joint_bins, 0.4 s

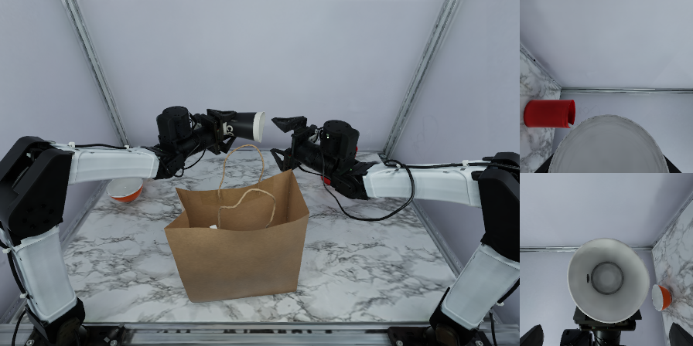R joints 41 98 65 32 -3 91, 399 -43 295, 72 69 -1, -2 0 -100, 93. L joints -30 106 73 32 14 -92, 468 77 290, 72 -69 -1, 2 1 100, 69. Camera -176 7 647, 77 -1 -64, 0 -100 2

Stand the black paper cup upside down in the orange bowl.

128 126 127 127 128 128 254 142 114 130 88 135 161 183
